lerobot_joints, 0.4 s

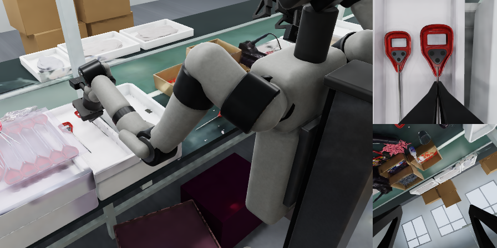R joints 48 68 127 -142 27 -40 -85, 277 -254 434, 77 3 -63, 30 86 41, 89. L joints -21 4 6 -97 24 89 14, 578 228 134, 46 1 -89, 3 -100 0, 2. Camera -298 552 726, 63 -53 -57, -65 -76 0
{"right_j1.pos": 47.6, "right_j2.pos": 68.5, "right_j3.pos": 127.1, "right_j4.pos": -141.8, "right_j5.pos": 27.4, "right_j6.pos": -40.0, "right_j7.pos": -85.4, "right_grip.pos": 99, "left_j1.pos": -20.7, "left_j2.pos": 4.5, "left_j3.pos": 5.8, "left_j4.pos": -96.8, "left_j5.pos": 23.5, "left_j6.pos": 88.7, "left_j7.pos": 14.1, "left_grip.pos": 3}

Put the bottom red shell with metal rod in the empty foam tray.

{"right_j1.pos": 47.6, "right_j2.pos": 68.5, "right_j3.pos": 127.1, "right_j4.pos": -141.8, "right_j5.pos": 27.4, "right_j6.pos": -40.0, "right_j7.pos": -85.4, "right_grip.pos": 99, "left_j1.pos": -20.5, "left_j2.pos": 4.4, "left_j3.pos": 6.0, "left_j4.pos": -96.9, "left_j5.pos": 23.2, "left_j6.pos": 88.1, "left_j7.pos": 13.9, "left_grip.pos": 0}
